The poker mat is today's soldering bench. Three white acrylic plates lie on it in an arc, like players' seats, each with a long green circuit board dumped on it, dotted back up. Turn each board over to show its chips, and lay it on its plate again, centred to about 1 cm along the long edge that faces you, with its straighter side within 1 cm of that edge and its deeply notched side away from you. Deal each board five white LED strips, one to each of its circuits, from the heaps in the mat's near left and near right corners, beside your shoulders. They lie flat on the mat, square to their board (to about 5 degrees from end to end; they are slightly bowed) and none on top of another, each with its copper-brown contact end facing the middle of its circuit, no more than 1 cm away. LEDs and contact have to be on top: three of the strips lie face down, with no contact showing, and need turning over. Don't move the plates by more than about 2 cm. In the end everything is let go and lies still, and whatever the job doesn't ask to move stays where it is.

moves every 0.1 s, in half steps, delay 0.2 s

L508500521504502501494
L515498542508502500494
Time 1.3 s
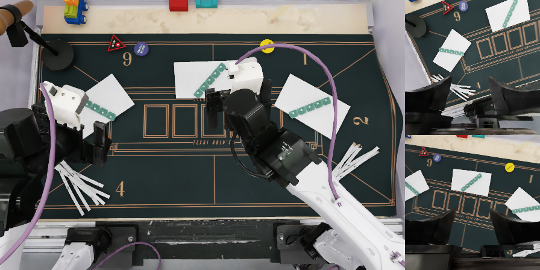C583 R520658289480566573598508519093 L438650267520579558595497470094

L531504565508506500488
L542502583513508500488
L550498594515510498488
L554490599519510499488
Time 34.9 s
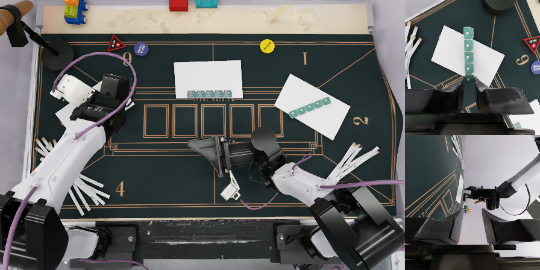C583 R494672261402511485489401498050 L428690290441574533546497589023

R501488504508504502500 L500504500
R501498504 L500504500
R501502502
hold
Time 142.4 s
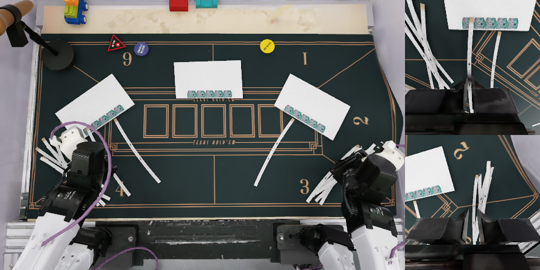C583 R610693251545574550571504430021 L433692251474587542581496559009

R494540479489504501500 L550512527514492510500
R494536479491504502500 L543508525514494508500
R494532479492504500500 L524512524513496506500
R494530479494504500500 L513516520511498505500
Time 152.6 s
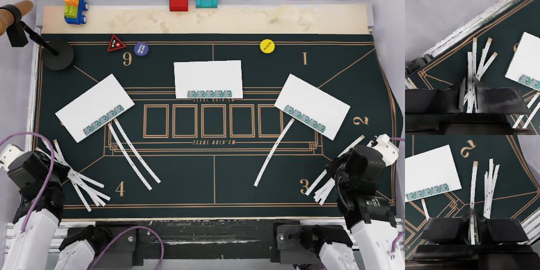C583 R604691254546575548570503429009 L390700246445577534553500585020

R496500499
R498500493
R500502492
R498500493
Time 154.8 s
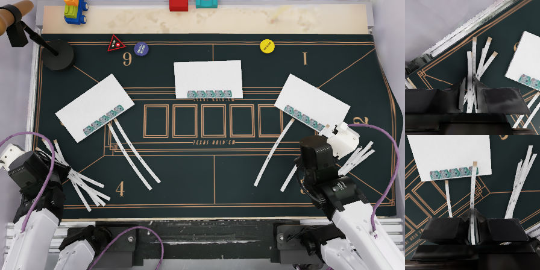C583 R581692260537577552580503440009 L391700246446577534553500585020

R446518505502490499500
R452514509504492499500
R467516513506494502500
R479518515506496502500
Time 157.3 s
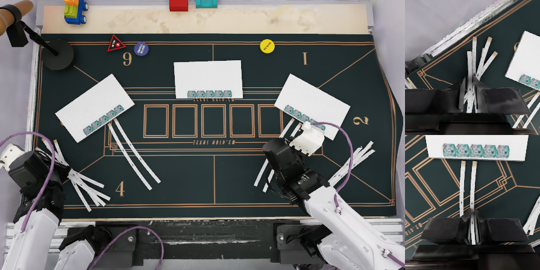C583 R568702261532578554586500449009 L391700246446577533553500585020

R500498500500500500514 L499496502
R500498500500500500512 L499496502502502501500
R500498500500500500510 L499494504
L501494504
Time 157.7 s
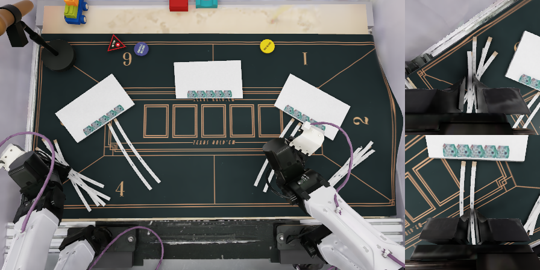C583 R568702261532578554586500449015 L391700246446577533553500585020

L501496504
hold
R498496501501500502500
R496492505
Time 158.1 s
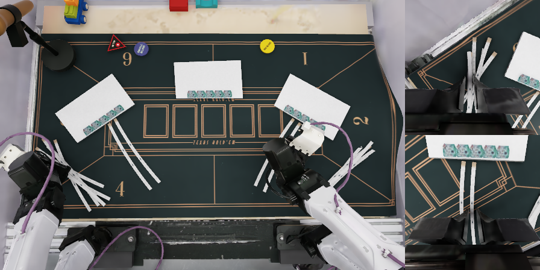C583 R568702261532578554586500449020 L391700246446577534553500585020

R493484510505500504500
R492474514509502505500
R490462512511504505500
R490452507511506505500
R491442481504508501500
R488436461500510500500
R487446459496508499500
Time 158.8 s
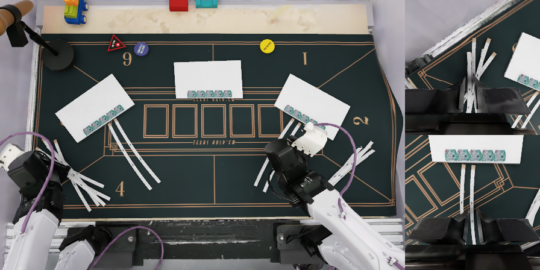C583 R568698261533576556585502448020 L391699246445577534553500585020

R489456453494506498500
R493464454493508496500
R488466455493506496500
R488464463496506499500
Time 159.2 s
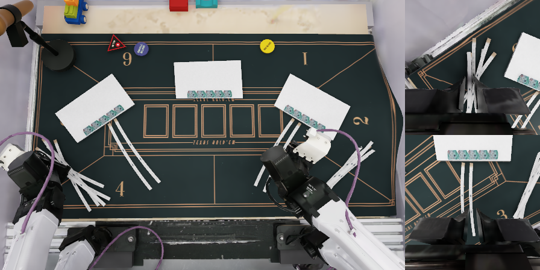C583 R566692256534576555585501447020 L391699246445577534553500585020

R490468470
R495474480
R489476488501502502500
R484476497
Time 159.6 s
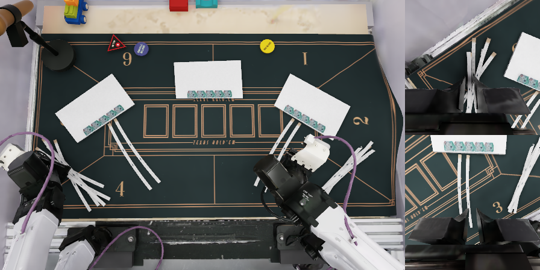C583 R565689250536578552585497447020 L391699246446577534553500585020

R477474501505498506500
R474474503507498506500
R474476503507498506500
R479478502505498506500
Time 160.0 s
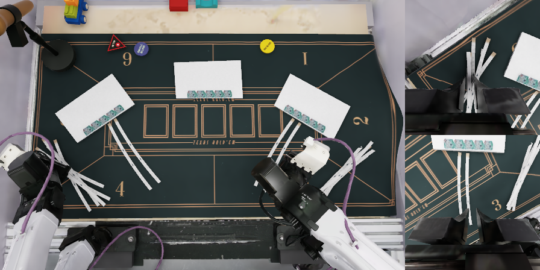C583 R564687248536578552585496447020 L391699246446577534553499585020

R482478503505500506500
R486480504505502506500
R489482503505502506500
R489482503505502506500
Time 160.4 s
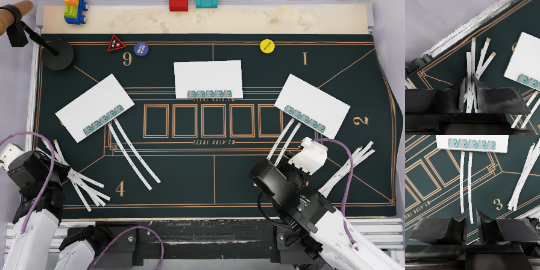C583 R562687248534578553586497449020 L391699246446577534553500585020

R489482503505502506500
R491486504
R495492503
hold
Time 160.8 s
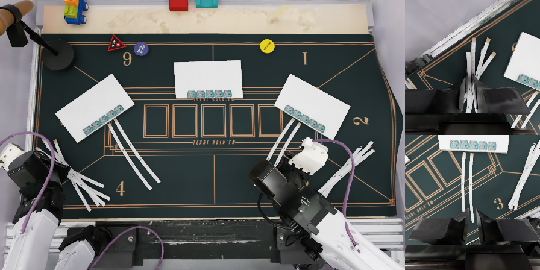C583 R561685248533578554586499448020 L391699246446577534553500585020

hold
hold
hold
hold
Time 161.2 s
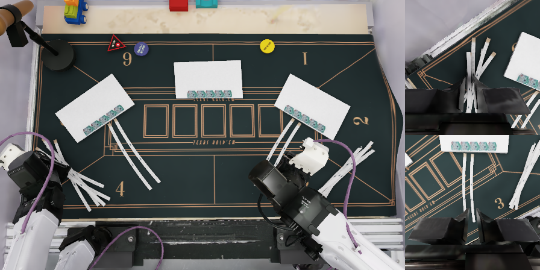C583 R561684249533577554585500448020 L391699246446577535553500585020

L499500498
L499502498
hold
L499504498
L499504498
L499504498
L499504498
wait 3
L501504498
L501504496
L501506496
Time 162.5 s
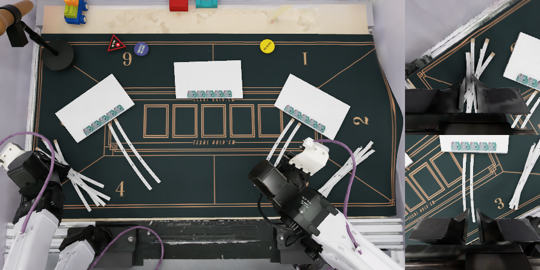C583 R561684249533577554585500448020 L391699247446576535554499584020

L502506494
L502506494
L502506494
L502506494
L502506494
L502506494
L501504496
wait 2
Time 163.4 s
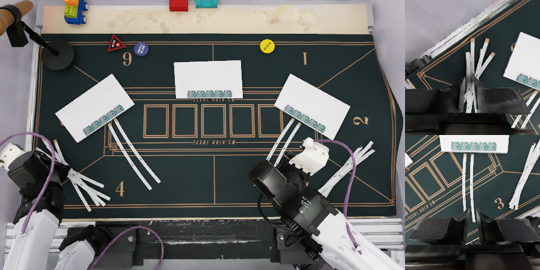C583 R561684249533577554585500448020 L391699247446576535554499584020

hold
R484502506502500509525 L500500500498498499494
R468504509503502518525 L501500498498498499494
R447506518505504533517 L500500500500498500490
R427510520505506545500 L500498500500498500492
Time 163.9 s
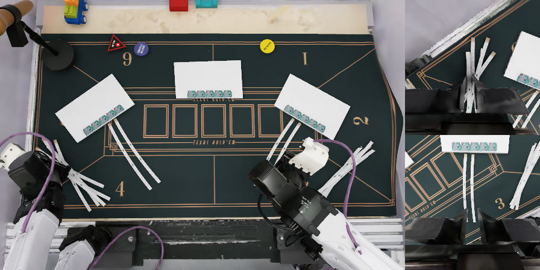C583 R561684249533577554585501448028 L391700247446577535554500584019

R412510522507506556500 L500498500500498500493
R406510522505506560500 L500496500500498500495
R406508521503504561500 L499494502502500501495
R408508517501504561500 L499490504502500501495
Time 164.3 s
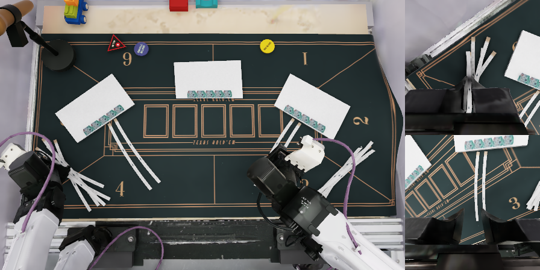C583 R552684253520578559583519447045 L391700246446577535554500584008

R411508513501502561500 L496482505504500501504
R413508512499502560500 L496472505
R416504509497500560500 L498458506503498503500
R414494510499498562500 L500444508503496503500
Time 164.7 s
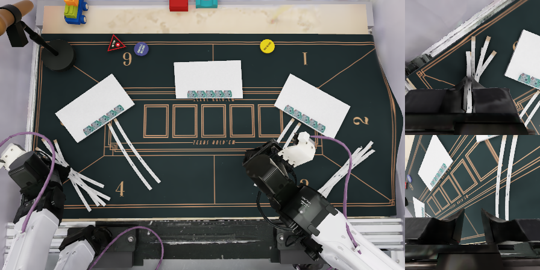C583 R539682258500577563573543447045 L391700246447577534554500584008

R416486509499496562500 L507434527505496504500
R417482507499494562500 L513434539505496504500
R419474506499492562500 L518446545505500504500
R420468504499490562500 L516460544506502502500
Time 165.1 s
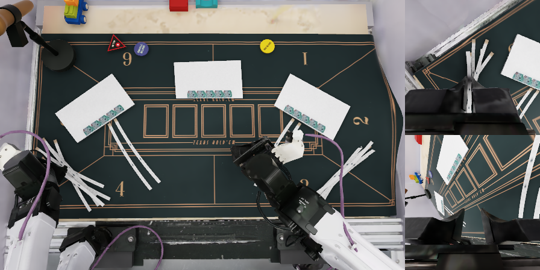C583 R529679260483574565562560449045 L391695246446577534553500585008

R425462499499486560500 L507476527
R428456498499486560500 L502486515
R433450495501484561500 L497486510
R436444492501482561500 L495484511
